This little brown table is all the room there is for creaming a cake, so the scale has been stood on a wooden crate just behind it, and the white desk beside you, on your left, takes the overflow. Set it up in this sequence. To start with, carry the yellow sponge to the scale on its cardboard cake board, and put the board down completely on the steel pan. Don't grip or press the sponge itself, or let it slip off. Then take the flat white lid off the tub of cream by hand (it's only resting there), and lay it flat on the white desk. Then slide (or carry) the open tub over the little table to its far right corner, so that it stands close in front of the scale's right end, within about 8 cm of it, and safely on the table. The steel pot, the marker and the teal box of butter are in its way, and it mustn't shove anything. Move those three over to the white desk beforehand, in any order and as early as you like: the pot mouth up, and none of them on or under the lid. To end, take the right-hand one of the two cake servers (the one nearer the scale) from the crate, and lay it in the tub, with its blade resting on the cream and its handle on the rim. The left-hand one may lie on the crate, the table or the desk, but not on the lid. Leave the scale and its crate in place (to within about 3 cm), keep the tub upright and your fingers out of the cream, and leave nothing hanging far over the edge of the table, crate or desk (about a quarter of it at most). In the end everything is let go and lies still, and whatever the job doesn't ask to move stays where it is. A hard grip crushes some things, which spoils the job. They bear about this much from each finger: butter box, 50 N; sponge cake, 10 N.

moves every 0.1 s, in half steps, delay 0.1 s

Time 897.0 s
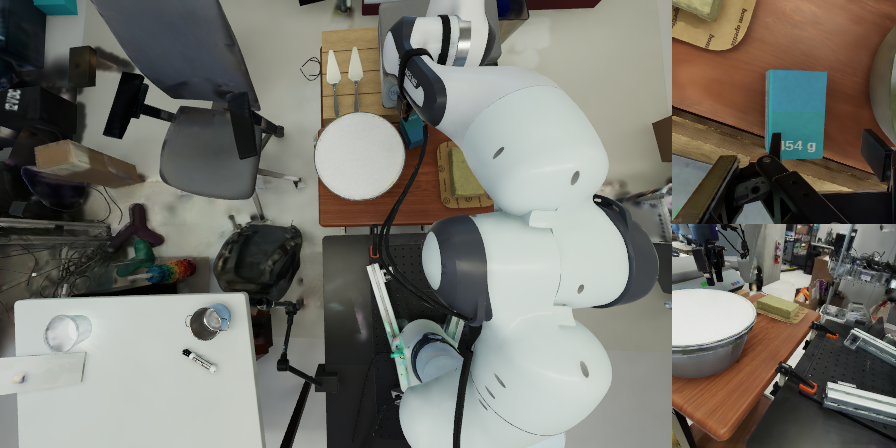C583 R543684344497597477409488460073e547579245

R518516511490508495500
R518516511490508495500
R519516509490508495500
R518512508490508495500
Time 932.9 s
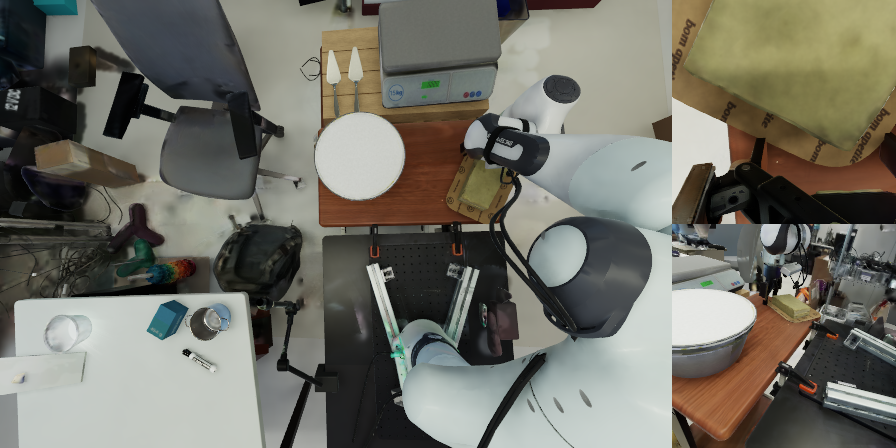C583 R599713324500600499400500494086e575573237

R496502498
R496502498
hold
hold
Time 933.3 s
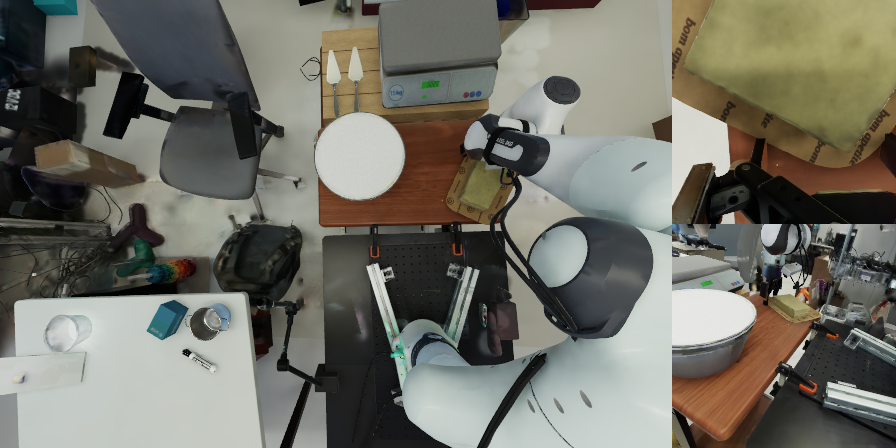C583 R599713324500600499400500493086e575573237

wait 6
R501504499501504501500
R506506497501508501500
R516506494500514500500
R523506490500518500500
R532506487500524500500
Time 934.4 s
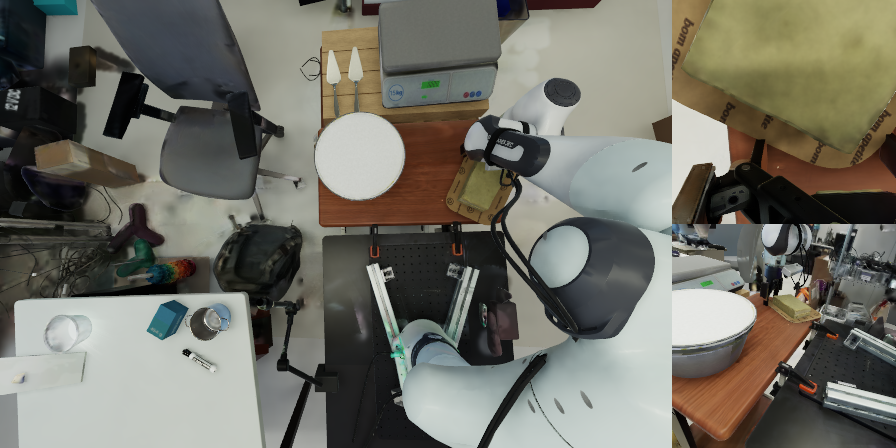C583 R600713323500600500400500496086e575573237

R539506486500526500500
R543504485499526499500
R546504485499526499500
R549504485500526497500
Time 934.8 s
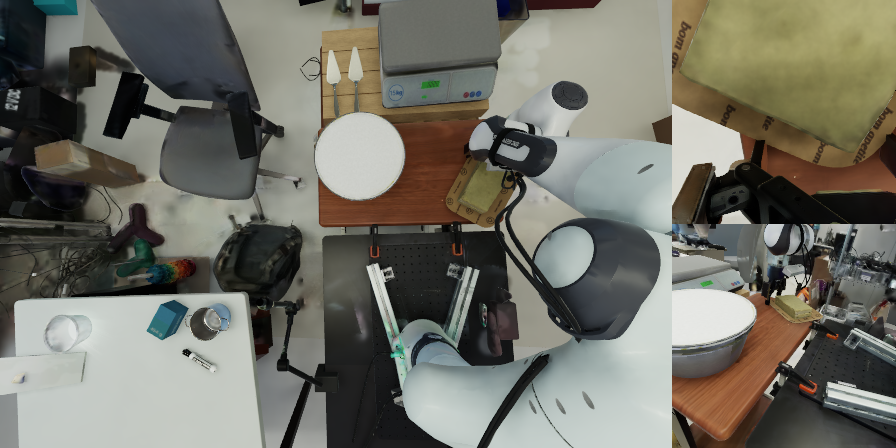C583 R603713322499600500400499507086e576572236

R549504485500526497500
R550506484500526497500
R552504485499526496500
R550504486500526497500
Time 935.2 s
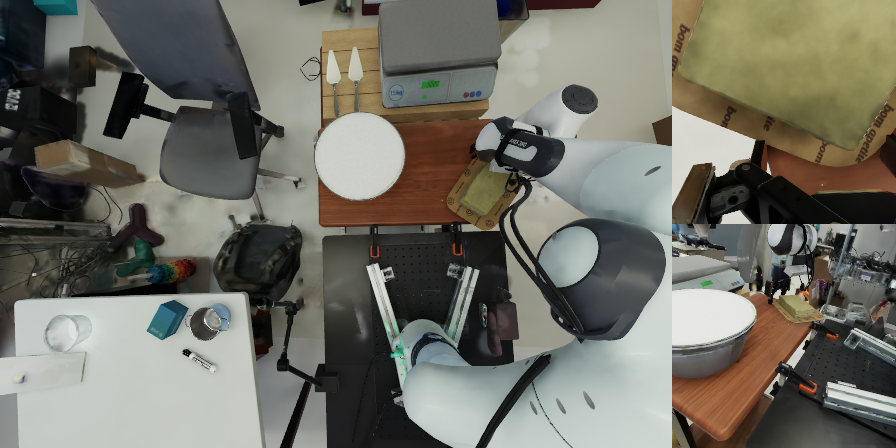C583 R608714319499600500402499518086e577572236

R550502489500526497500
R550502489500526497500
R550502489499526496500
R540480499499518496500
